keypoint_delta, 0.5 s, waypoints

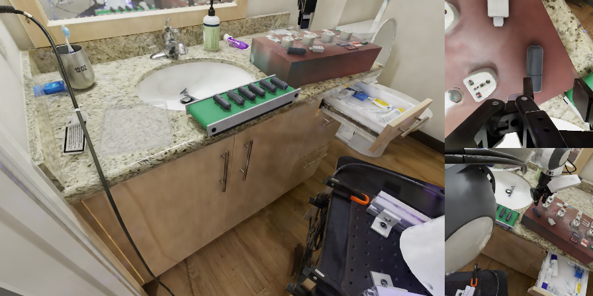R 244 169 705, 14 99 -4, -9 -3 -100, 40. Camera 354, 3 70 71, 100 -4 0

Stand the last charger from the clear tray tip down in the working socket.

R415543514603458490601461499
